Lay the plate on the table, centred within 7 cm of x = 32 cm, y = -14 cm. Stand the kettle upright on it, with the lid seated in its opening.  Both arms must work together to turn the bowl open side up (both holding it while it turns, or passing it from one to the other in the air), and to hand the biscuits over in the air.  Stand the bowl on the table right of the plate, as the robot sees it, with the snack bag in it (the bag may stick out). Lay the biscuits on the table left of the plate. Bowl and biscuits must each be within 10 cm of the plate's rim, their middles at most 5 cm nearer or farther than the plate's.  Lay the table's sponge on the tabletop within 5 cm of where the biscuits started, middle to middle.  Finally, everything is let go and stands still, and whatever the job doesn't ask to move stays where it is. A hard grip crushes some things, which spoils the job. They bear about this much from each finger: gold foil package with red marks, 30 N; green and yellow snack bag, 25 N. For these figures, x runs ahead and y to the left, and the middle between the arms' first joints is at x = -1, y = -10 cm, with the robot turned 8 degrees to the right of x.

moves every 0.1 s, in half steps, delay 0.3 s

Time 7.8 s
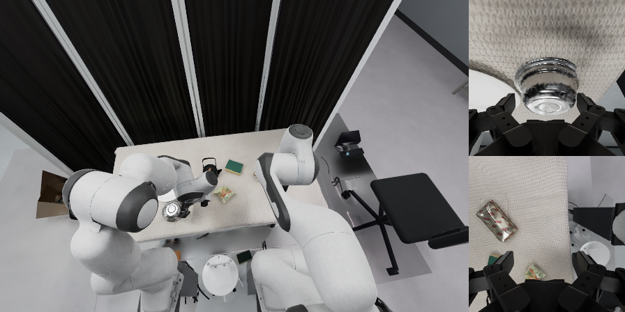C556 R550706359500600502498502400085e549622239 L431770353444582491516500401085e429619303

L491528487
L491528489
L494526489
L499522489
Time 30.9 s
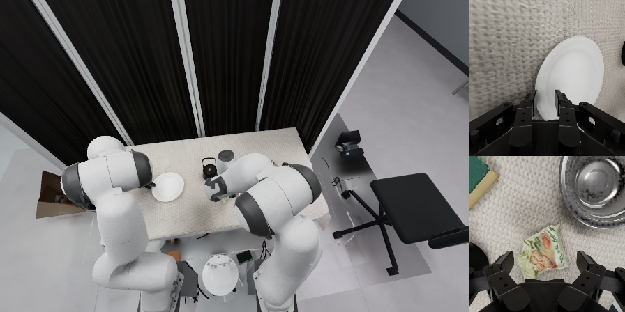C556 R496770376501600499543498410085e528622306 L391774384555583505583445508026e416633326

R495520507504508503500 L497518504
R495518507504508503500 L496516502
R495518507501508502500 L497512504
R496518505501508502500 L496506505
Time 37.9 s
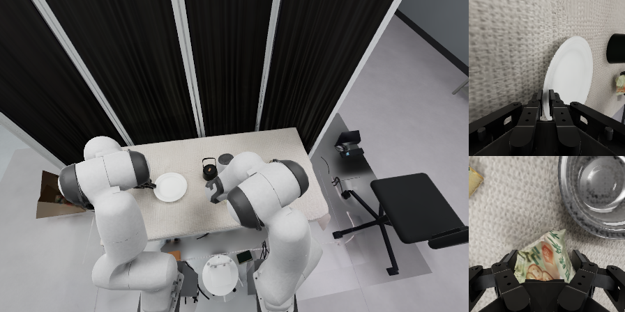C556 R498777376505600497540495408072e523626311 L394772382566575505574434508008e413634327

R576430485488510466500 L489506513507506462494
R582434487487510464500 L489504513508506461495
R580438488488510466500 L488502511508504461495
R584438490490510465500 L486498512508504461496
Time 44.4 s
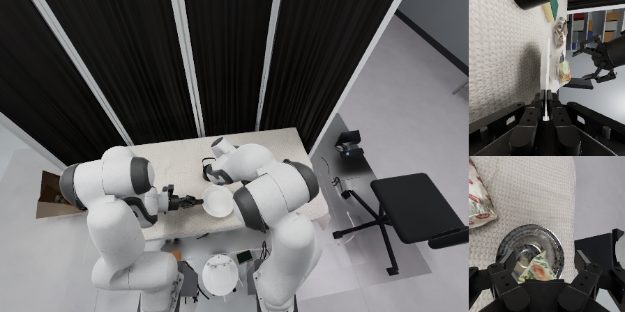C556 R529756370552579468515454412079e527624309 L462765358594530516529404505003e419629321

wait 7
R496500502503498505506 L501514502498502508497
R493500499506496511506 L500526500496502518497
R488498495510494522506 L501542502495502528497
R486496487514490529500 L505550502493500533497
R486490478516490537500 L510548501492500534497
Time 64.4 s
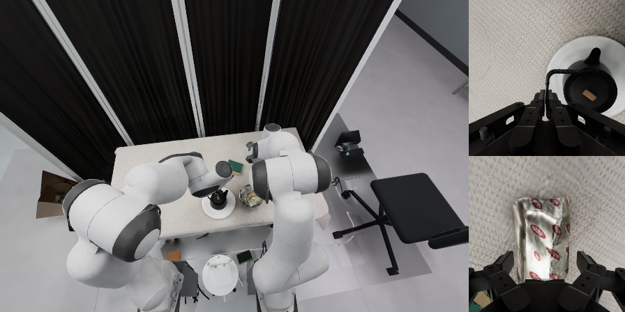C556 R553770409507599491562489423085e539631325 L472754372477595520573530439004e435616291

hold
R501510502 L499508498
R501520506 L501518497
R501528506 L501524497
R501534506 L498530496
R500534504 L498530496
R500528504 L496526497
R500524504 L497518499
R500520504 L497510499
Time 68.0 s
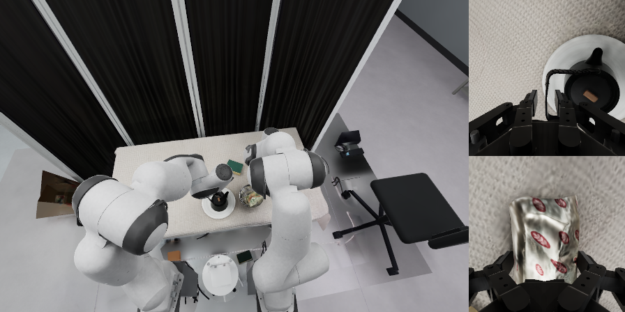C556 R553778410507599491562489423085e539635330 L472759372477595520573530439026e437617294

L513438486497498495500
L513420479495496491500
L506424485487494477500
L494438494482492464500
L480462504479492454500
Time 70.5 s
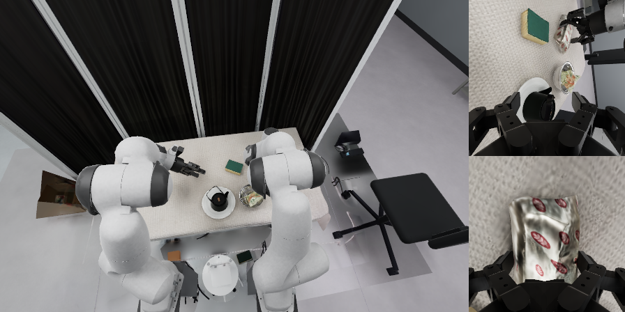C556 R553779410507599491562489423085e539636331 L461748389585553492551416482072e433626316

L496510564492486445500
L501508552498490460500
L508504548499490462500
L518498545499488462500
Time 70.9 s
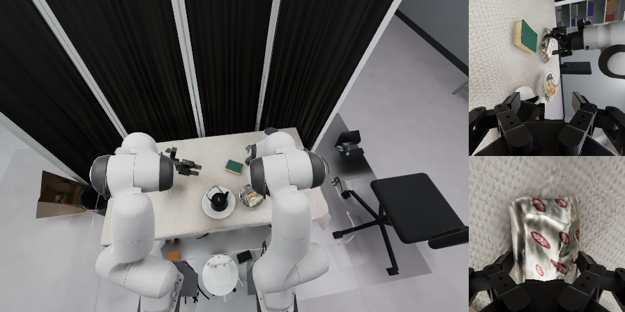C556 R553779410507599491562489423085e539636331 L459749395596528495528404495072e431637330

L520490541500488463500
L519492535502490474500
L519492531502492483500
L520488528505494488500
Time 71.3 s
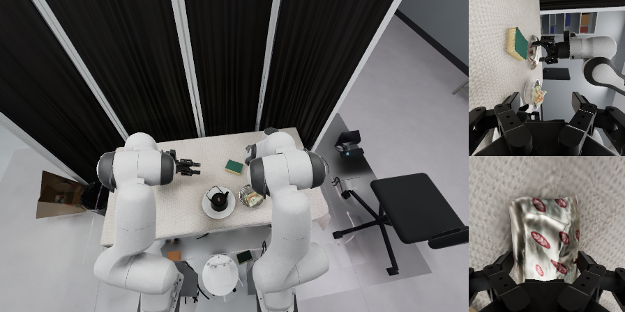C556 R553779410507599491562489423085e539636331 L460751399600510498510400501072e427646339

L522484527506494490500
L521484525506494490500
L514486525504494491500
L510488522505494493500
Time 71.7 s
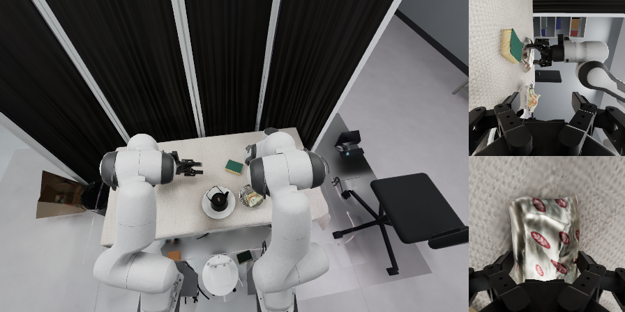C556 R553779410507599491562489423085e539636331 L462752400600503500503400503072e426650341

L505488522505494493500
L504488523505494493500
L504488523506494494500
L504488523506494494500
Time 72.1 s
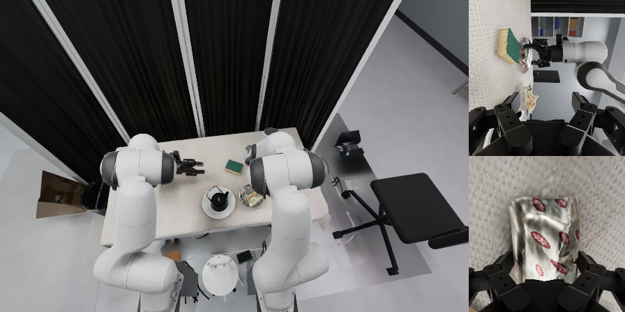C556 R553779410507599491562489423085e539636331 L464752400600502500502400503072e427650341

L502492517504496495500
L503498510
L502502504
L500504500
hold
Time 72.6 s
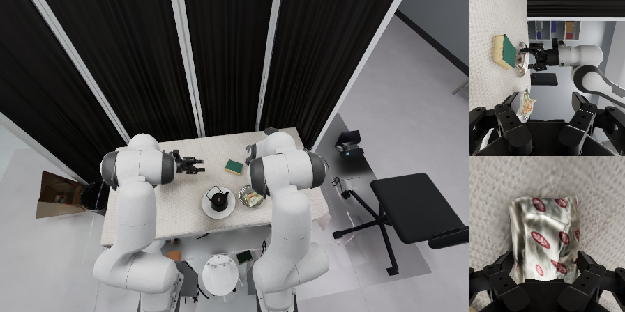C556 R553779410507599491562489423085e539636331 L464750403600499502499400502072e427650342

hold
hold
hold
hold
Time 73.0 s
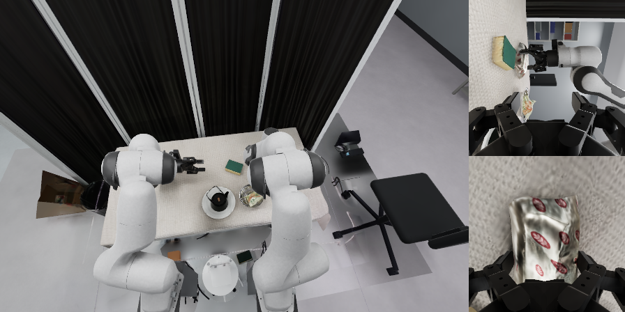C556 R553779410507599491562489423085e539636331 L464750403600499502499400502072e427651342

hold
hold
hold
R500502500
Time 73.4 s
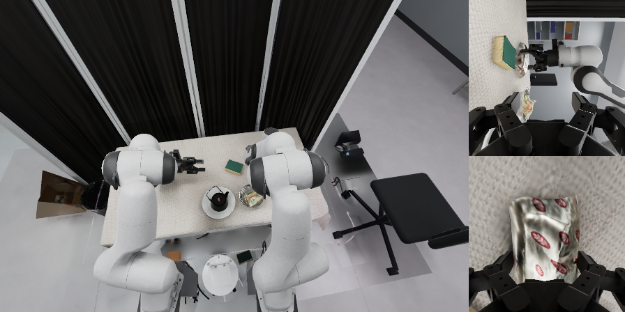C556 R553779410507599491562489423085e539636331 L464750403600499502499400501072e427651342

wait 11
R500502500
hold
hold
hold
hold
hold
hold
hold
R500502500500500500495
R500500500500500500495
hold
hold
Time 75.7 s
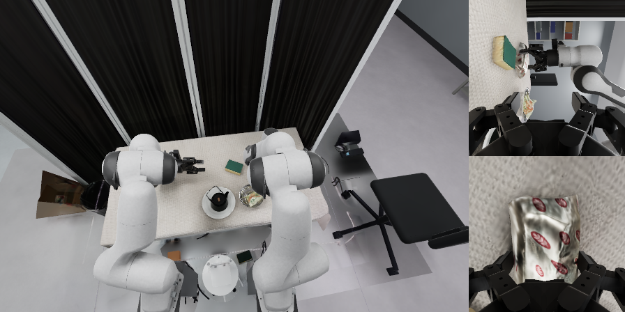C556 R553779409507599491562489423085e539636331 L464751403600499502499400501072e427651342

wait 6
R500486500
R500472500
R500450500500502500500
R497428499
R465408494498514501500
R434392488498526501500
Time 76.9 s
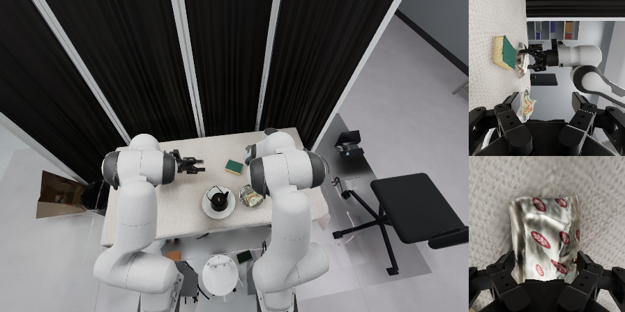C556 R553779410507599491562489423080e539635330 L464750403600499502499400501072e427651342

R411398483500532500500
R400412480501532497500
R405430477501530497500
R412444473498530496500
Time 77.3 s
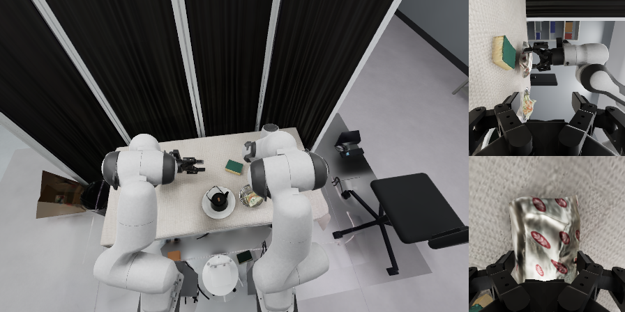C556 R548772411505599491558490419080e538633328 L464750403600499502499400501072e427651342

R417450473498530496500
R422452475498530496500
R417448477499530498500
R413446479499530498500
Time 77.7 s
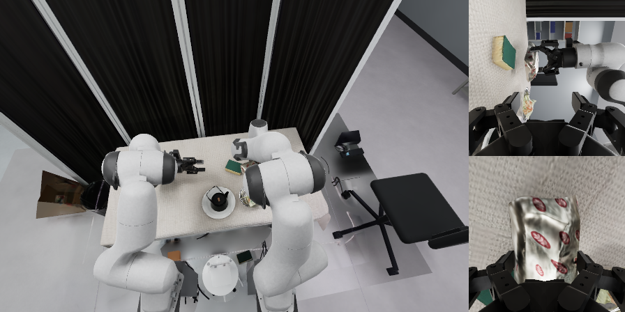C556 R532765410503600491546490412080e535630322 L464750403600499502499400501072e427651342

R416446480499530498500
R413446479497530499500
R411448480497532499500
R414448481499532498500
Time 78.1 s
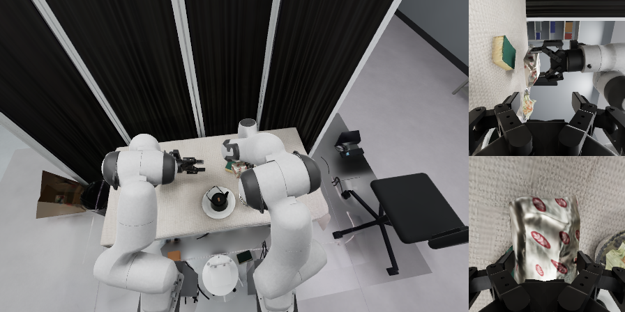C556 R519763408503599490534490407080e531629320 L464750403600499502499400501072e427651342

R420450483499530498500
R430454484499526498500
R441458484499524498500
R456460486499520498500
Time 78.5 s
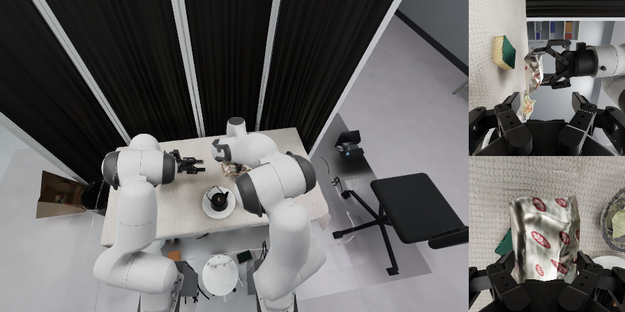C556 R505759407502599490522490403080e528629319 L464750403600499502499400501072e427651342

R465464487499518498500
R475466488499516498500
R480468488497514499500
R483470489497512499500
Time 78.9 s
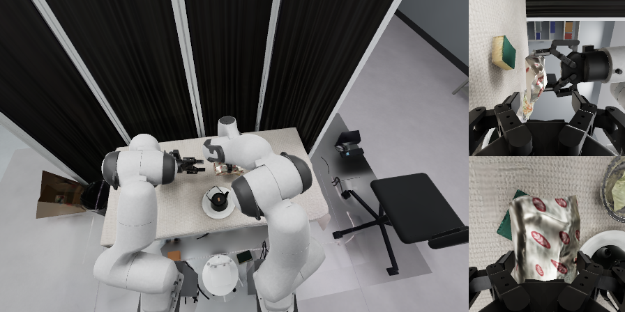C556 R495757406500599490513490401080e526629318 L464750403600499502499400501072e427651342

R481470490499512498500
R481470490498512496500
R479470491498512496500
R482472492498512496500
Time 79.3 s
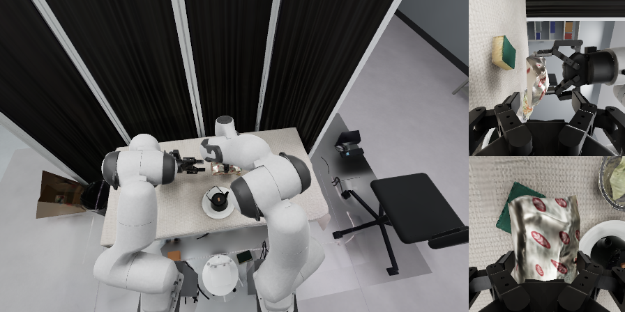C556 R492756406499599490510490401080e525629317 L464750403600499502499400501072e427651342

R489474492499510498500
R494476494499508498500
R499478494498508496500
R499478494498506496500
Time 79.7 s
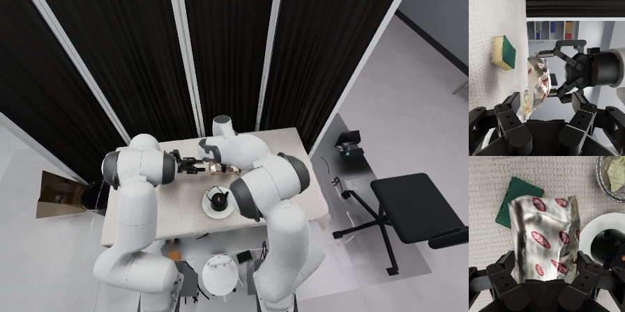C556 R489755405499599490507490401080e525629317 L464750403600499502499400501072e427651342

R499478494498506496500
R500478496
R503482496
R507486496
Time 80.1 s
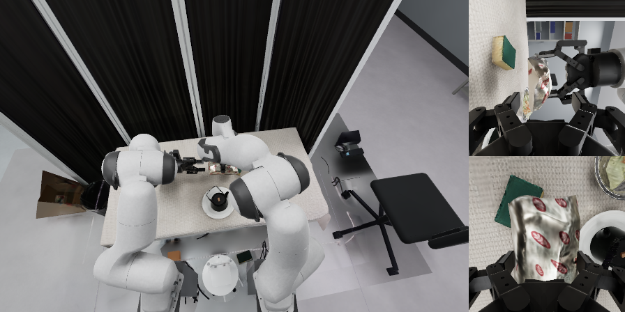C556 R489755405499599489505489401080e524629317 L464750403600499502499400501072e427651342

R509490495
R509494495
R507498496
R506500494
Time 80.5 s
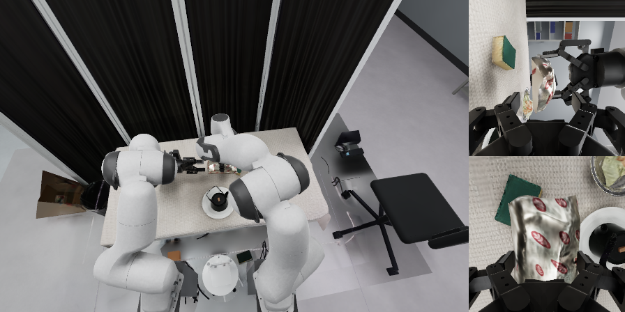C556 R488753405499599488503488401080e524629316 L464750403600499502499400501072e427651342

R506502494
R503504494
R502502495
hold
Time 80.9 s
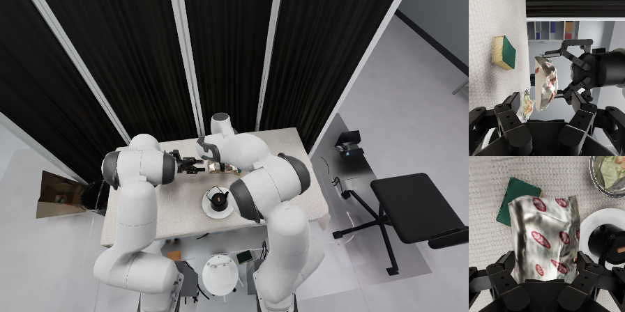C556 R489752405500599489503489401080e525628316 L464750403600499502499400501072e427651342

hold
hold
hold
hold
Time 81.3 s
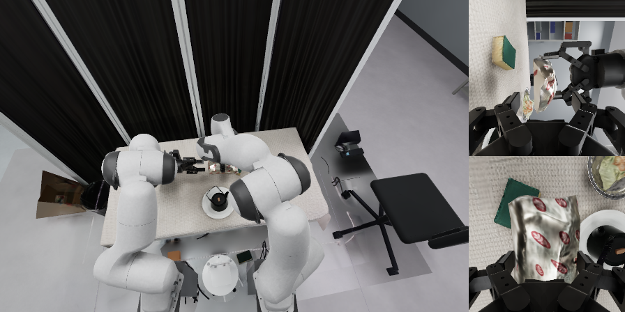C556 R489752404500599488504488401080e525628316 L464750403600499502499400501072e427651342

hold
hold
L512500500
L523498501
L548498501
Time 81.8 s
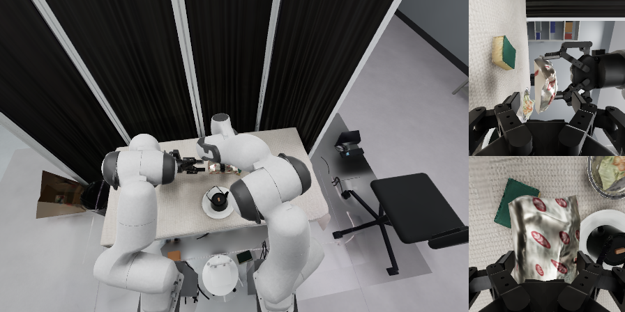C556 R489752404500599488504488401080e525628316 L464750403600499502499400501072e427651342

L569496501498500501500
L583496502
L590496501
L577496499
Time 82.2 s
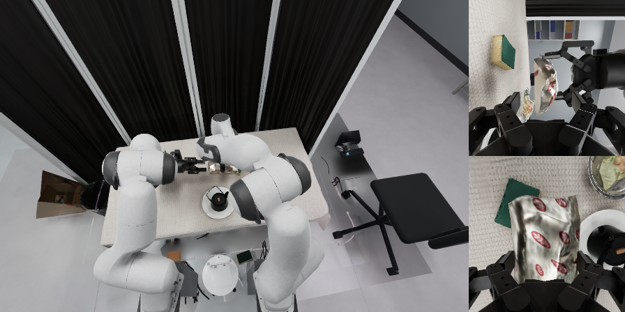C556 R489752404500599489504489401080e525628316 L467750403600499502499400501072e428650342

L561496498
L535496501
L515496503496496500500
L502496504496496500500
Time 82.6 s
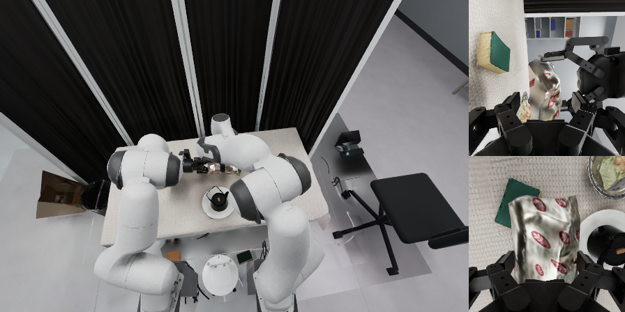C556 R489752404500599489504489401080e525628316 L479750403600499501499400500072e432649341

L500496504496496500500
L500494504495496498466
L502494504495496498466
L501496502496496500468
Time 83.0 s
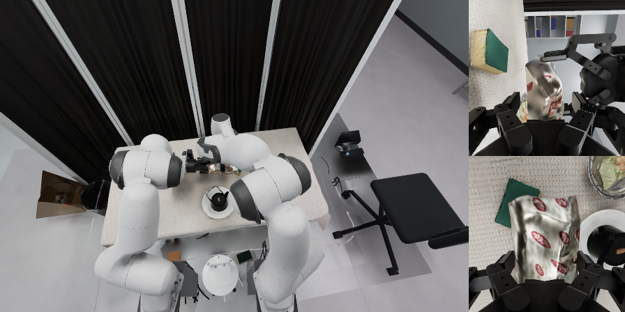C556 R489752404500599489504489401080e525628315 L482751403600500500500400499072e434649340

L500496500497498499483
hold
hold
hold
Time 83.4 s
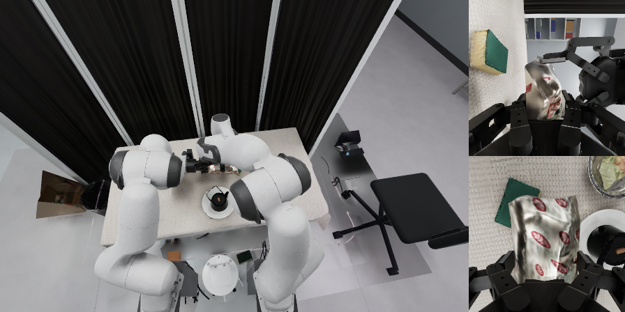C556 R489752404500599489504489401080e525628315 L482750403600499502499400501040e434649340

hold
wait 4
R501502502500500500505
R501502502500500500505
hold
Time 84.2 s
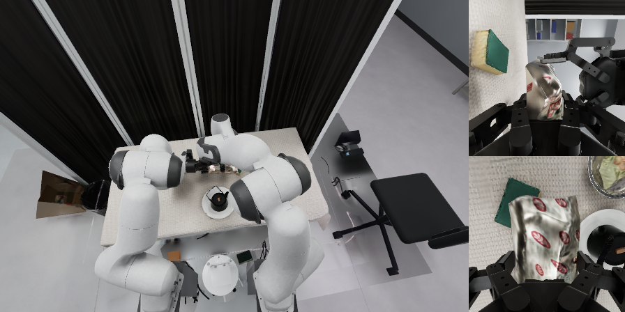C556 R489752404500599489504489401080e525628315 L482750403600500503500400502038e434648340

hold
hold
hold
hold
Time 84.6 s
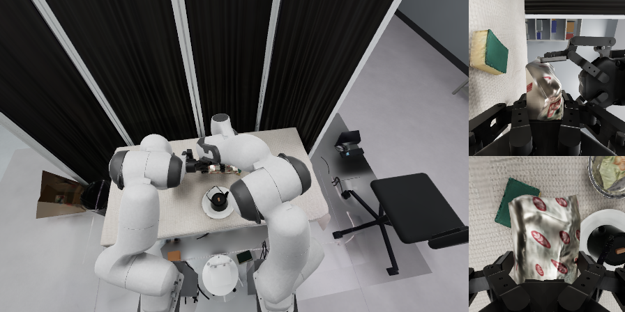C556 R489752404500599489504489401085e525628315 L482750403600500502500400502038e434648340

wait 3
R500496500
R500492500
R500478500
R500466500
R500450500 L486500499
R500434500 L470504499
R500424500500502500500 L440508499
R503418501 L412514498
R504432500 L420518496499500507500
R517462502500510500500 L419504485499500514500
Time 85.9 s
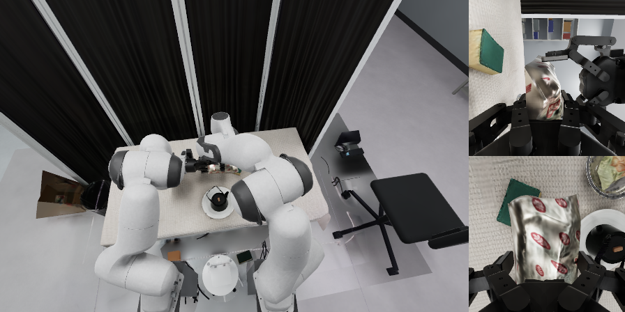C556 R489749404500599489504489401085e526627314 L481748403600497502497400502038e433648340

R529490507501514497500 L423492476498502522500
R532506508501514497500 L439484472498502522500
R533520509501516497500 L446462461498500526500
R529532511502516499500 L452452451497498531500
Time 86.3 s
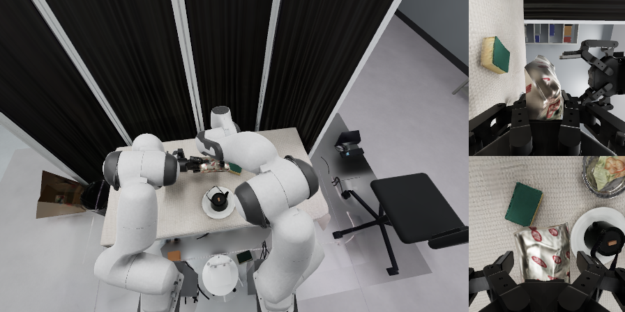C556 R489741406499600491501491400085e528625312 L470748403600499505499400502038e430647339

R528540514504516498500 L455446440496498539500
R519532510502512499500 L470458450497498531500
R516534509502514499500 L470460441497498531500
R517534511503514501500 L468468433496496534500
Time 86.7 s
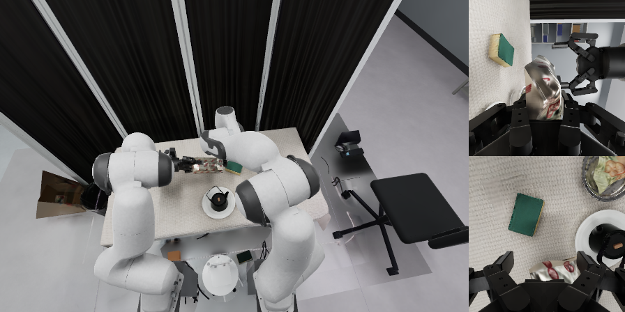C556 R494744408499600492494492401085e529625313 L461742399600508505508400502038e427640333

R518538513503518501500 L457472423496496539500
R516530507501514502500 L465478441499496530500
R516532509501514502500 L464476435499496530500
R515534510502516504500 L460484428498496533500
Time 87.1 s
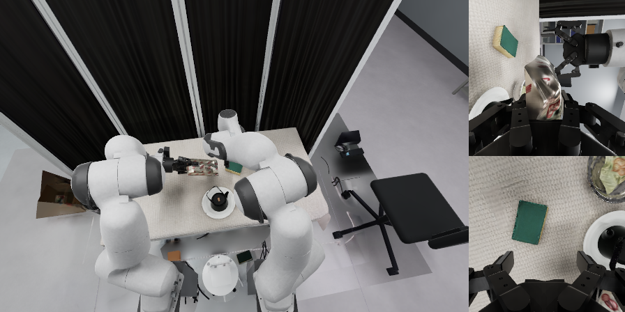C556 R497749410500600494487494401085e528627315 L457735391598521506521402504038e426628319

R516538512504518503500 L453488419498496538500
R511530508502514504500 L462488439499496528500
R511534508502516504500 L460494435502494529500
R512536509502516504500 L457508430501494531500
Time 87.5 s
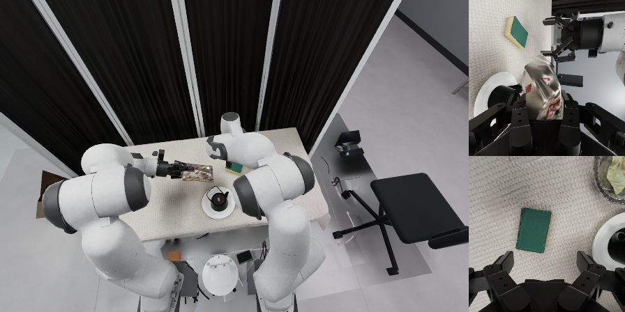C556 R500754412501600496481496402085e527629318 L452732382594533507533406506038e421620304

R513540511502518504500 L449520421500494537500
R511532508502514504500 L458512441502496529500
R508532507501514502500 L458522448503494530500
R505530504502514504500 L456538449502494533500
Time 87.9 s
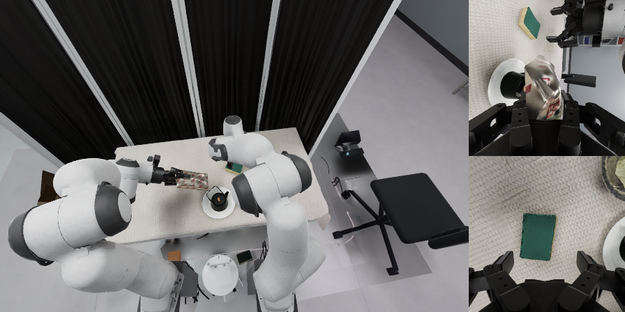C556 R503759414501600498475498403085e526630320 L447732371589544508544410508038e415615288

R503530505502516504500 L453552448502494537500
R502524504502512504500 L462542459503496530500
R501522502501510502500 L469542473504496528500
R500518500499508503500 L473540488504496528500
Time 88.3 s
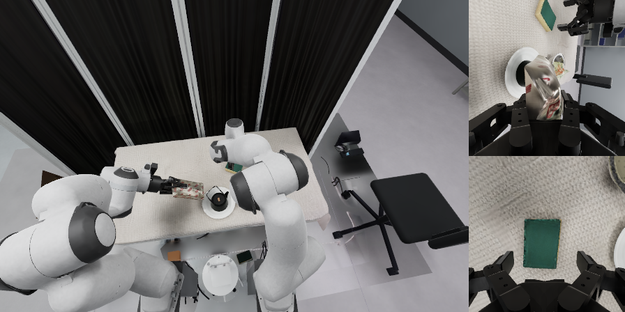C556 R505764415501600499469499405085e525633323 L444736361584554509553416510038e411614276

R497516499499506503500 L475542496504498528500
R497512499500506504500 L475540500503498526500e517498502
R496510500500506504500 L477534504504498523500
R496508500500504504500 L475526509504498520500
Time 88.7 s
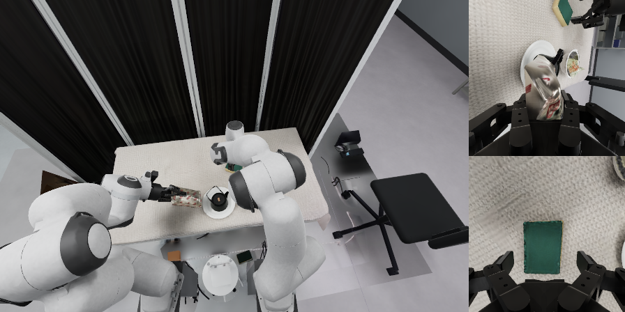C556 R505768416501600500466500406085e524634324 L442743355578561510560421512038e411615271

R496508500 L476524515504496516500
R496508500 L478524519505496513500
R495508498 L481528520505496513500
R495508498 L481532520505498513500
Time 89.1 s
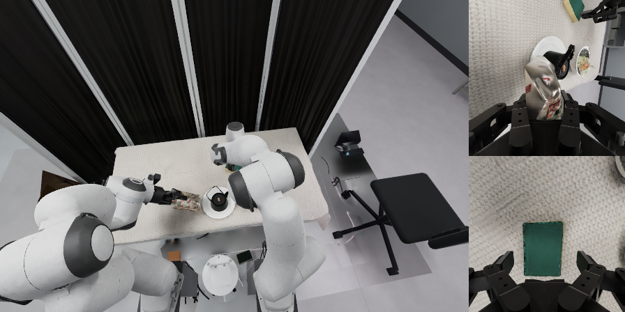C556 R505769416501600500465500406085e524635325 L442747353574566509565425512038e412614271

R495506498 L481534520505500513500
R495504498 L480530518505502513500
R495504498 L478526519505502513500
R495502498 L479522521507502512500
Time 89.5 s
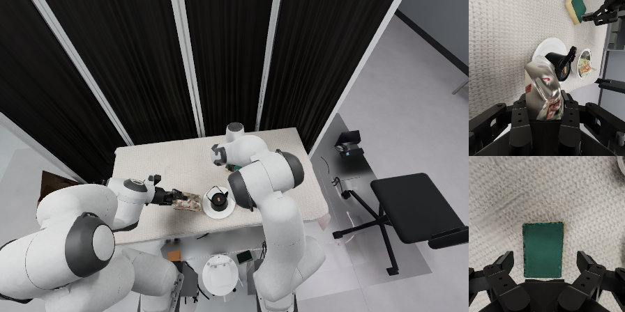C556 R506770416501600500465500406085e524635325 L442748353574566511565425514038e413614272

R495502498 L479518523507502512500
L479516523507502512500
L483514519504502511500
L488510516502502508500
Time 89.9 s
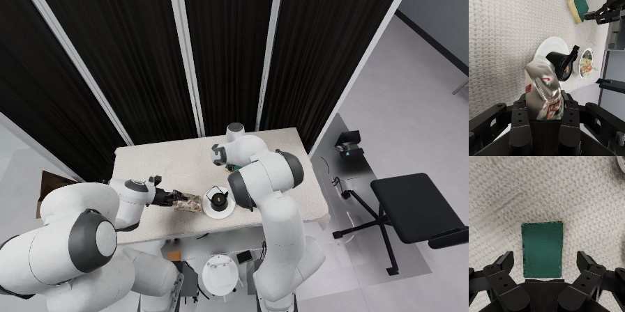C556 R505771416500600500463500407085e523635325 L442750353574567511565426514038e413614274

L494506510
L497502506
hold
hold
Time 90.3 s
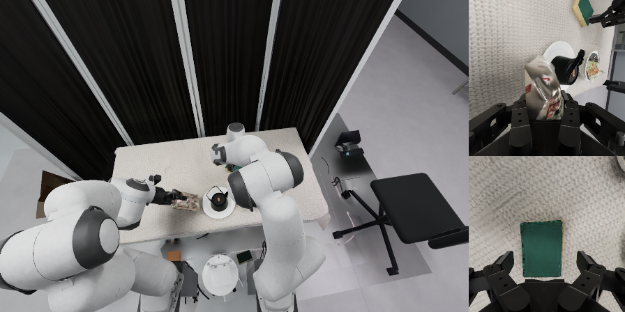C556 R505771416499600500463499407085e523635325 L440751355570570512569429512038e414614276

hold
L501496497
L501496497
L501496497
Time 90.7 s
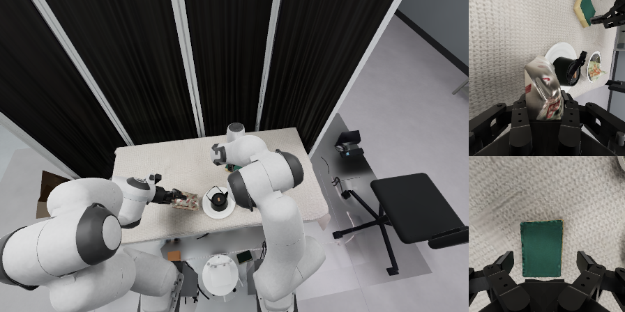C556 R505771416499600500464499407085e523636325 L440752356570571511570429512038e414614277

L501496497
L501496497
L501496497
L501496497
R502508504 L504506498
R504518507499502498500 L505514497
R504530507 L508526498
R502538508 L508540498
R500540509 L505548497
R499536510 L503552496
R497524511 L497542499
R496512514 L496530505
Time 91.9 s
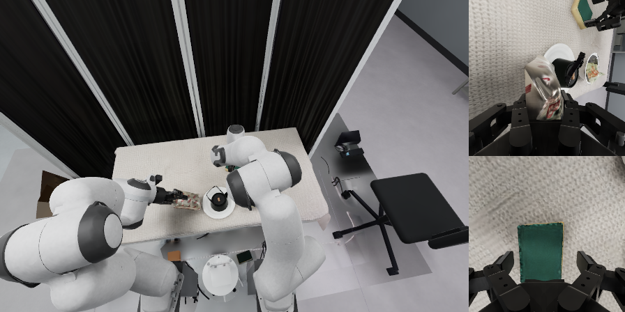C556 R505775415500600499463499407085e522637327 L441753356571569513568428512038e415614279

R497502515501500502470 L494518510499502503540
R495496516501500502470 L495512512501502502540
R495496516501500502472 L496510509500502500540
R496496514501500502488 L497510506498502501534
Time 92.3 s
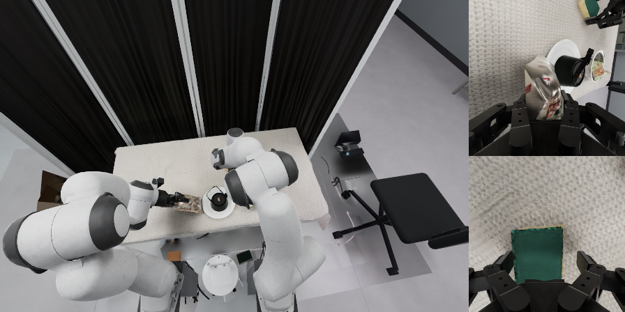C556 R506779414501600499463500407084e521639328 L442758354571570512569428512039e417615284

R498498513 L496510505498502501522
R499500507 L497508504498502501511
R500502504 L498506501
hold
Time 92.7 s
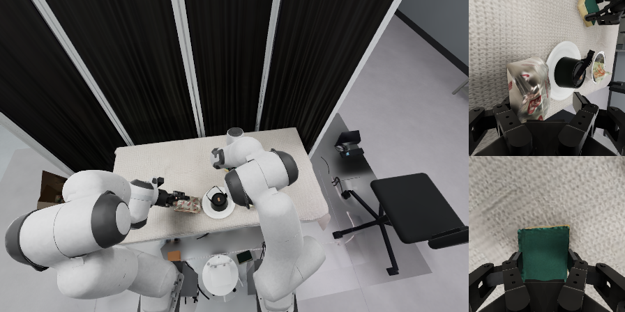C556 R505778416500600500463500407055e521639329 L442758355570570512569429511079e417615286

hold
L504496498
L504494500
L503494501
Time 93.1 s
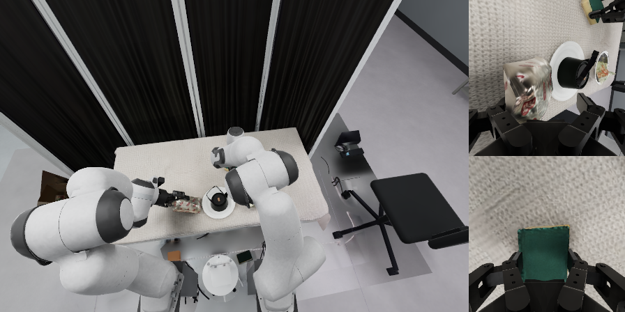C556 R505778417500600501463500407055e522640329 L441760356570571511570429512085e418615288

L502496499
R501482497 L497498499
R501466497 L495500498
R525448495 L487502498
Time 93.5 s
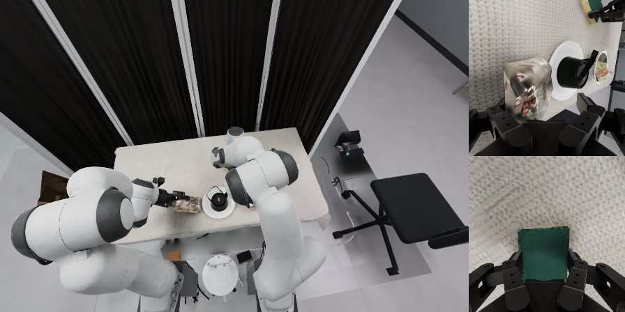C556 R505778417500600500463500407055e522640329 L441759356570570511570429512085e418615288

R550432491 L482504496
R566426487 L479506495
R586438478 L476514493
R598454466 L472520490
